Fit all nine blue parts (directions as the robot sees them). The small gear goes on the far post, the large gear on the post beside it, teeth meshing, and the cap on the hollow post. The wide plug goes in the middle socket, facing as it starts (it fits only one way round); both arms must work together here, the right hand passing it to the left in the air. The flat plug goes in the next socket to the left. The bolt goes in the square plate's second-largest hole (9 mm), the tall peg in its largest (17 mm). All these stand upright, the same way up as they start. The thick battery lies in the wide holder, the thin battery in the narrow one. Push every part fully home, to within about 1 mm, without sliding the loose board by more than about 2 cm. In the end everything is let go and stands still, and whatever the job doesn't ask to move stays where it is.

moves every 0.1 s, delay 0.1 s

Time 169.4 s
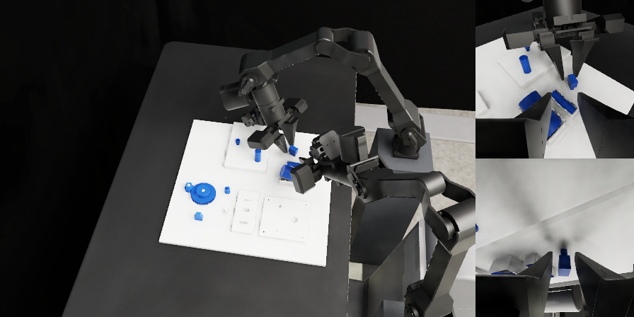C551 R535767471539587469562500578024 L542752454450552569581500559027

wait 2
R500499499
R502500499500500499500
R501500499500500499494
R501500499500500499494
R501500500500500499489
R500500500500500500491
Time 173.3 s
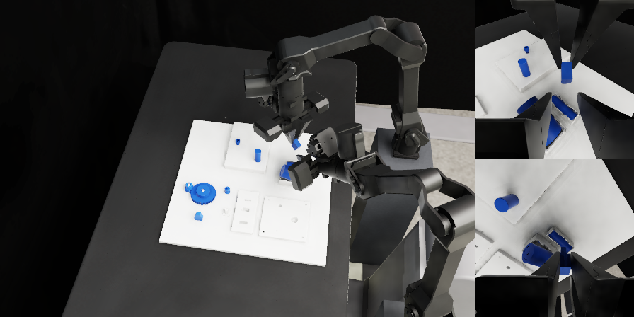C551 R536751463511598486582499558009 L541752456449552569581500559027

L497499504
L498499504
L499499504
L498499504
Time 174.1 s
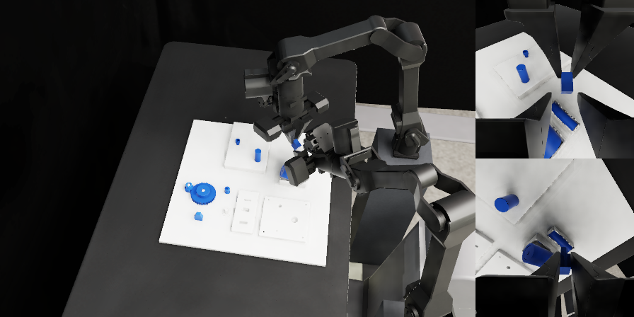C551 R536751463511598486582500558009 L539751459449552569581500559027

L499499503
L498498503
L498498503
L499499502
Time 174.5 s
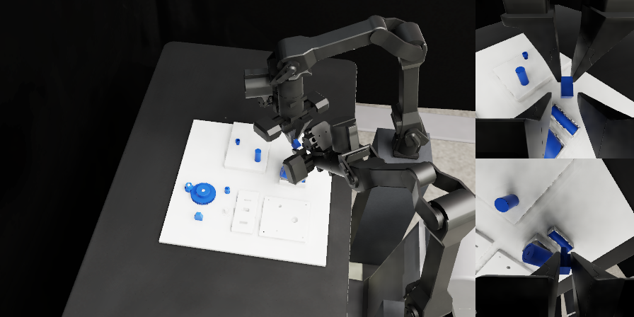C551 R536751463511598486582500558009 L538751460449552569581500559027

L500501501500500499494
L500499501500500499494
L500500500500500500489
L499500500500500500490
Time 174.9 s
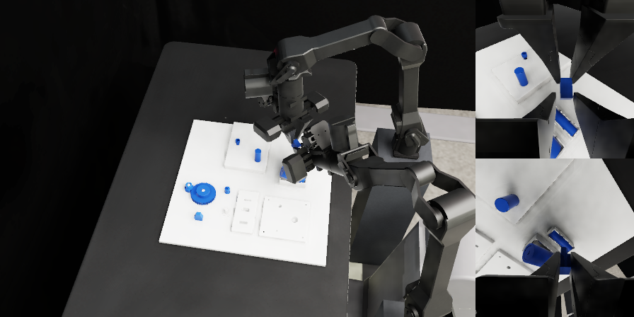C551 R536751463511598486582500558009 L538751460450552569581500559015

L500500500500500500492
L499499500501500500495
L500500500500500500495
L501500500500500500495
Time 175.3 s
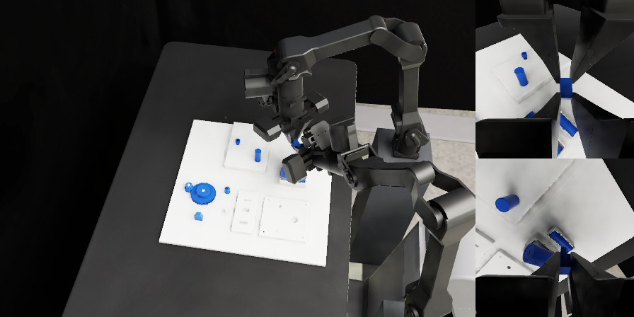C551 R535751463510598486582500558009 L538751460450552569581500558009

L500499500500500500504
hold
hold
hold
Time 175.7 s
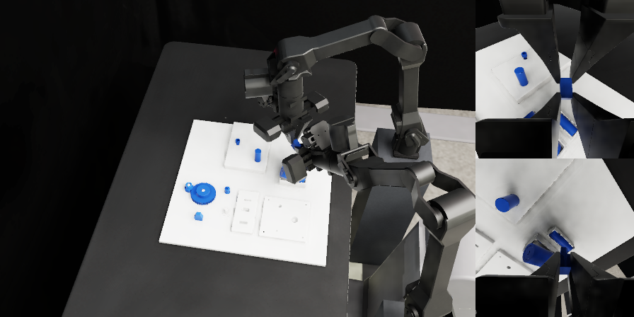C551 R535751463510598486582500558009 L538751460450552569581500559009

hold
hold
R500500500501500500519
R500499500500500500519
R500499500500500500512
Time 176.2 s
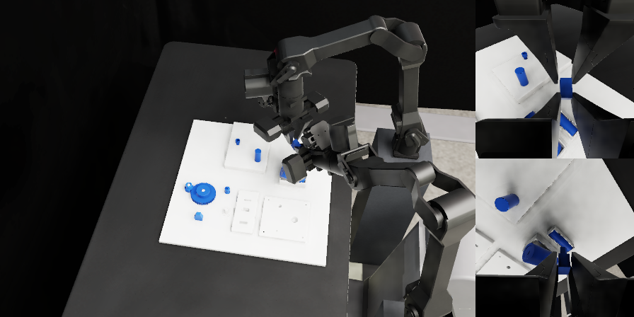C551 R536751463511598486581500558030 L538751460450552569581500559009

hold
R498485502
R497471504
R499469516506500504500
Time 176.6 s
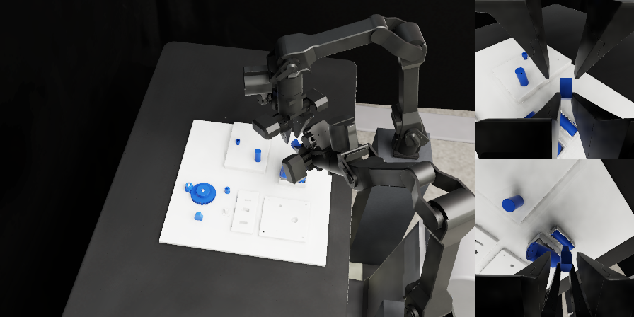C551 R535745464510598486582500557028 L538751460450552569581500559009

R502476526512499508500
R503478531516500510500
R504478531516500511500
R504478531515500511500
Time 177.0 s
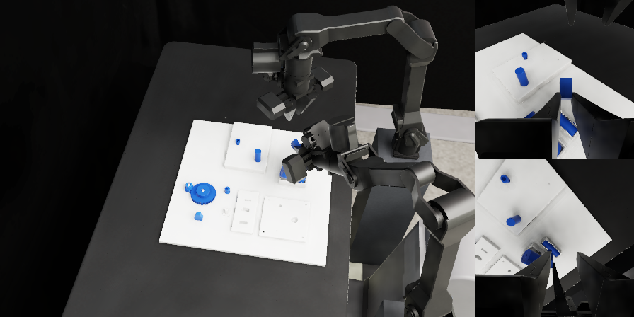C551 R536735475498600505582499558028 L538751460450552569581500559009

R503477531515500510500
R503477532516500510500
R504477531516500510500
R503487519509500506500
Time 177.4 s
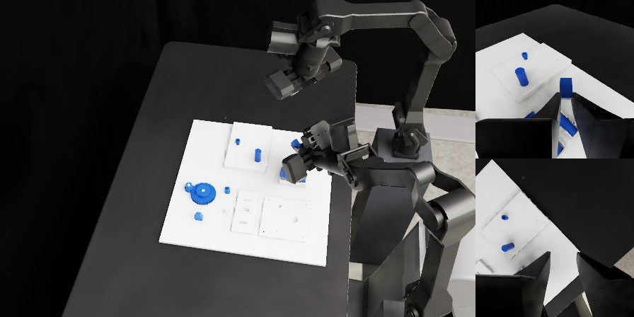C551 R537726487483595526581499558028 L538751460450552569581500559009

R501496506503500502500
hold
hold
hold
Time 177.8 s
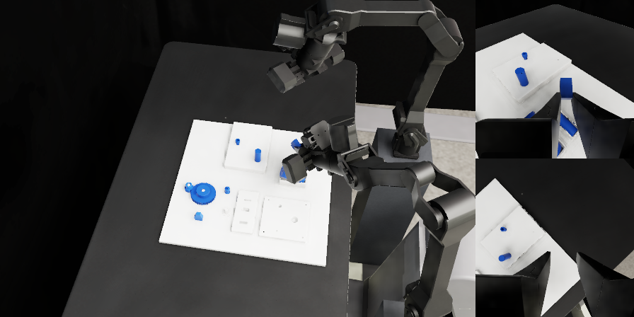C551 R537725489482594528581499558028 L538751460450552569581500559009

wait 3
L496496496499497498500
L492491491499494497500
L493492493499496498500
L498497498
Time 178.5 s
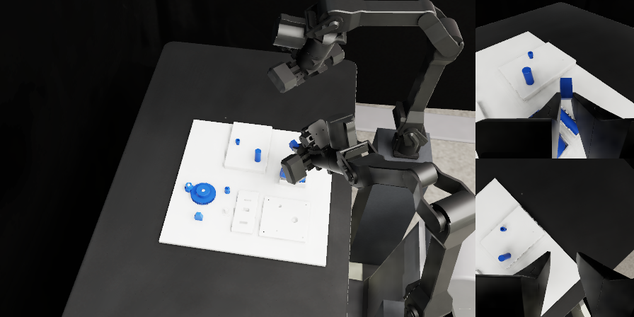C551 R537725489482594528581499558028 L536749458448554566578498563009

hold
hold
L495502497499497498500
L482508487497490495500
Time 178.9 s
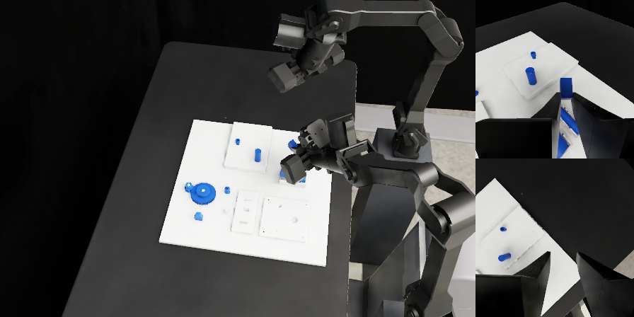C551 R537725489482594528581498558028 L535749458448555565578499563009

L467517474494480490500
L456524461493472487500
L453526451492468486500
L456523446492467488500
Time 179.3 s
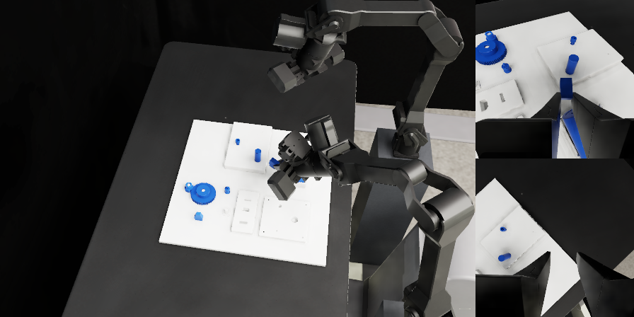C551 R537725489482594528581498558028 L520757444439569540551495586009

L464518447492469490500
L474513456494475492500
L484508471496484495500
L494504489498493498500
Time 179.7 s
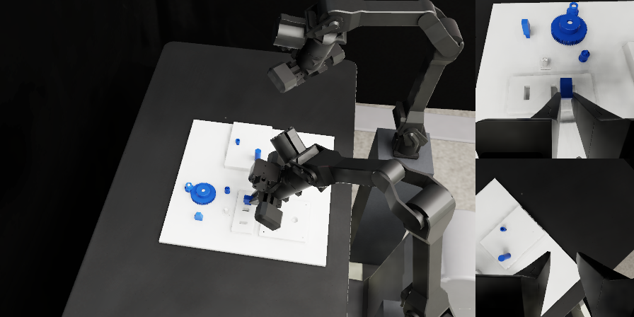C551 R537725489482594528581498558028 L508762426439578511517499599009

hold
hold
hold
hold
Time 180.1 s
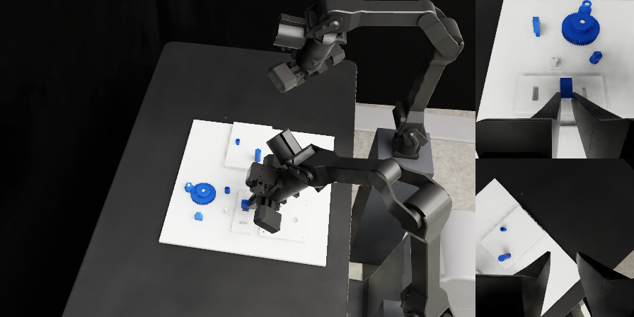C551 R537725489482594528581499558028 L508763426439578510516500599009

hold
L500501499
L500503500500501500500
L500504500
L500504500
L500504500
L500504500
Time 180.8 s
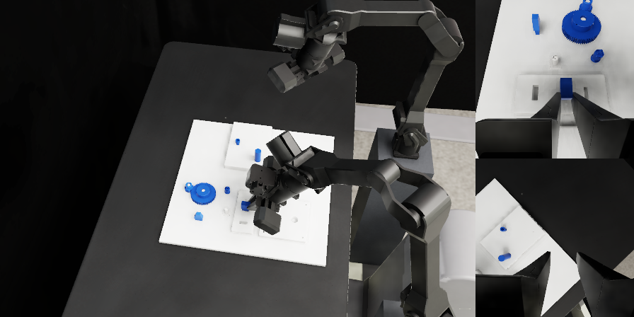C551 R537725489482594528581499558028 L508764426439578510516500599009

L500504500
L501503500
L500504500
L500504500
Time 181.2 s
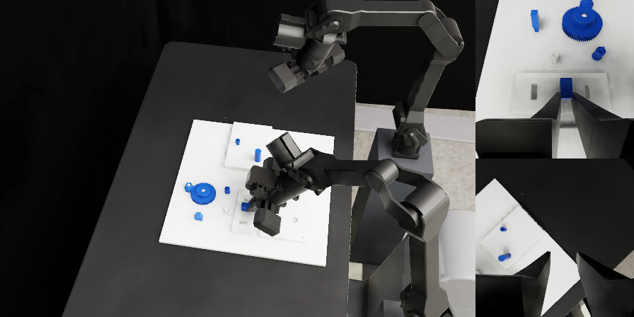C551 R537725489482594528581499558028 L508766426439578510516500599009

L500504500
L500502500
L501501499
hold
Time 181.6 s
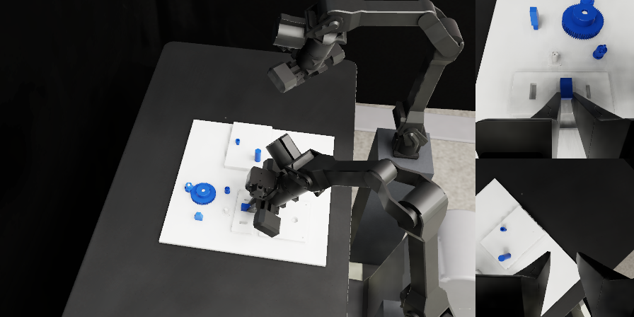C551 R537725489482594528581499558028 L508766426439578510516500599009

hold
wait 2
L500500500499500500514
L500499500500500500513
L500500500500500500509
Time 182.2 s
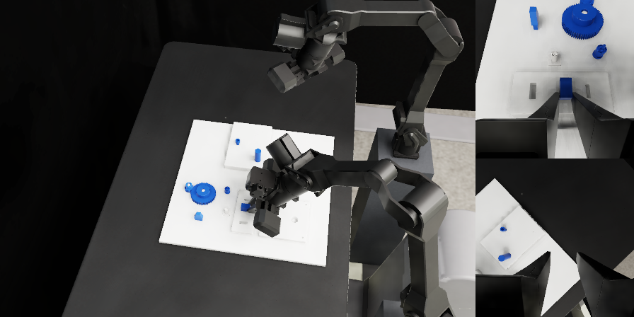C551 R537725489482594528581499558028 L508767426439578510516500599025

L500500500
L499492500
L500488500
L500483501
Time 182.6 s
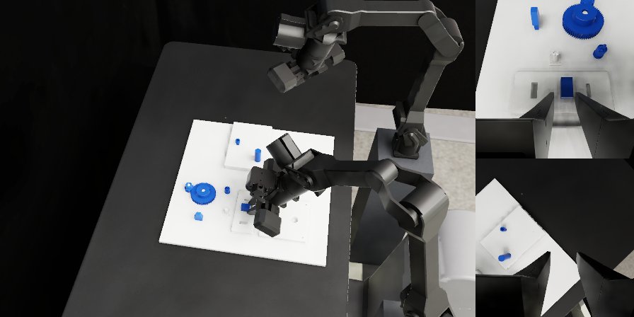C551 R537725489482594528581499558028 L508764426439578510516500599022

L500482501
L493483500
L488485498
L491491498
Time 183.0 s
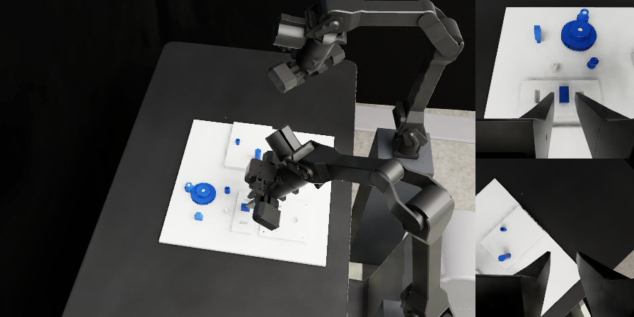C551 R537725489482594528581499558028 L506758425438578510516500599022

L497498500
hold
hold
hold
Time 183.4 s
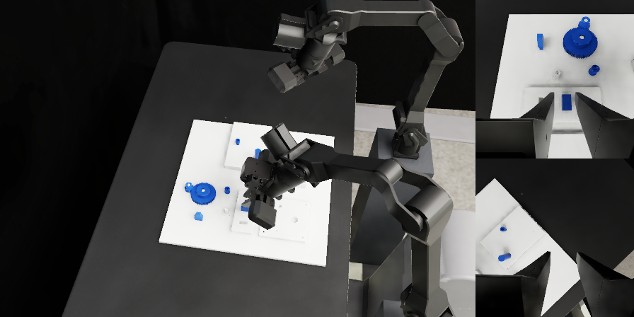C551 R537725489482594528581499558028 L505757425439578510516500599022

L484501500
L446504495
L416506486500501502500
L426506483500502503500
L465503490
